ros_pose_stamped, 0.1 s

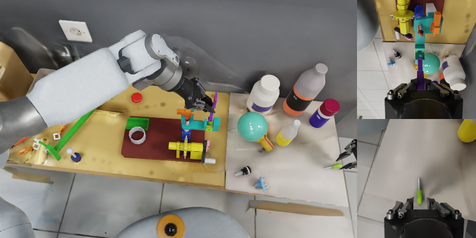R 264 -637 31, -2 23 -97, 99 -10 -5, 29. L 459 -194 271, -18 -61 -77, 95 -30 2, 16. Camera 84 -4 991, 45 -10 -89, -23 -97 0
right_pose: {position: {x: 0.2636, y: -0.6372, z: 0.0308}, orientation: {x: -0.739, y: -0.664, z: -0.068, w: 0.093}}
right_gripper: {position: 0.0290}
left_pose: {position: {x: 0.4589, y: -0.1943, z: 0.2709}, orientation: {x: 0.760, y: 0.555, z: -0.266, w: 0.206}}
left_gripper: {position: 0.0156}

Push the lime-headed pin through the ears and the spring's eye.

right_pose: {position: {x: 0.2618, y: -0.6369, z: 0.0249}, orientation: {x: -0.739, y: -0.664, z: -0.065, w: 0.094}}
right_gripper: {position: 0.0293}
left_pose: {position: {x: 0.4589, y: -0.1942, z: 0.2708}, orientation: {x: 0.761, y: 0.555, z: -0.266, w: 0.206}}
left_gripper: {position: 0.0000}
